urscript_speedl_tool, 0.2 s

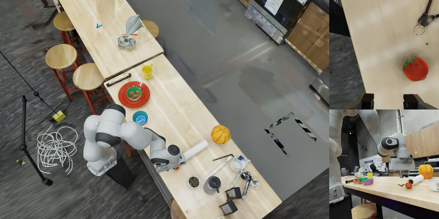R 42 1588 365, -4 99 -15, 94 9 32, 33. Camera 1684, 0 89 45, 100 0 0

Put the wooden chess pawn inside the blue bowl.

speedl(in_tool([-0.138, 0.006, 0.023, -0.04, 0.07, 0.04]), a=5)
rq_move(146)
